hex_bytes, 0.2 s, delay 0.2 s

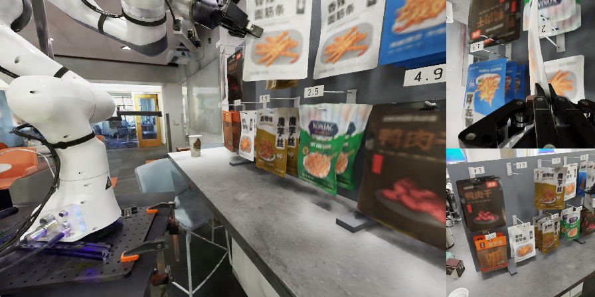R 92 -199 502, 87 47 -15, 17 0 99, 7. Camera 291, -1 19 98, 100 3 0

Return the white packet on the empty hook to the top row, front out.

7A685485D843805832EBA
